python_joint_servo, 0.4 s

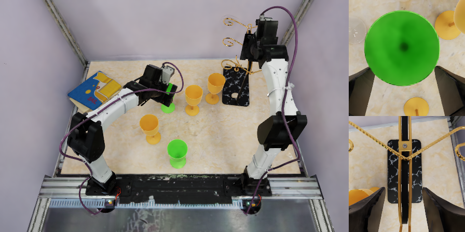R joints 0 106 116 -47 8 5, 500 -323 300, 80 -13 -58, -15 -99 1, 53. L joints -31 100 82 -28 0 1, 393 64 149, 58 -37 -73, -54 -84 0, 87. Camera -162 -15 954, 48 3 -87, 1 -100 -3
right.servo_j([0.008, 1.842, 2.033, -0.814, 0.142, 0.082])
right.gripper.move(0.053)
left.servo_j([-0.548, 1.747, 1.424, -0.489, 0.004, 0.026])
left.gripper.move(0.087)

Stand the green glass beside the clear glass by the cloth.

right.servo_j([-0.004, 1.882, 2.014, -0.720, 0.135, 0.076])
right.gripper.move(0.045)
left.servo_j([-0.546, 1.809, 1.468, -0.407, -0.008, 0.017])
